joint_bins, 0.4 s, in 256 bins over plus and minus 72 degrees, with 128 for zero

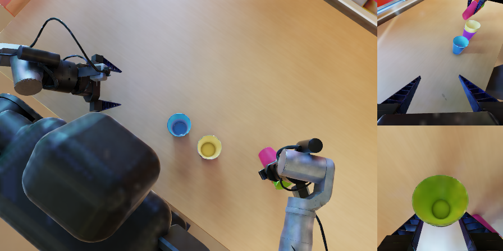R joints -28 -54 25 -93 -58 84 51, 352 -320 75, 0 0 -100, -90 44 0, 70. L joints 26 84 -19 -132 72 10 118, 244 210 150, 46 -59 -66, -79 -61 0, 103. Camera 143 -139 1253, 12 10 -99, 61 -80 0

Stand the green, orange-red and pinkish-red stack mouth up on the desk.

124 129 131 128 130 133 130 146 132 131 130 128 131 125 129 254
